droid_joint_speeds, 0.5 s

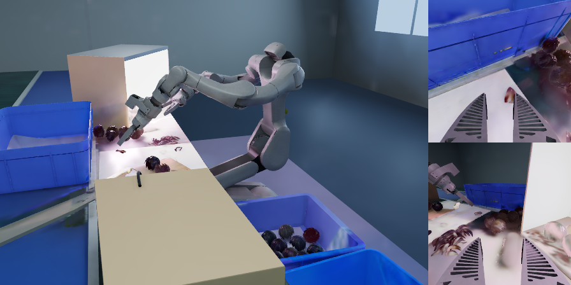R joints -119 -55 36 -135 64 -37 7, 539 -253 95, 84 43 -35, 45 -89 -1, 84. L joints 11 25 48 -65 -51 72 -11, 779 88 77, 55 -35 -76, -52 -85 1, 57. Camera 954 1751 657, -32 -88 -34, -94 34 0

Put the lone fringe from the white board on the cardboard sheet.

[0.00, 0.00, 0.00, 0.00, 0.00, 0.00, 0.00, 0.29, -0.05, -0.18, 0.03, 0.18, -0.10, -0.02, 0.22, 0.53]
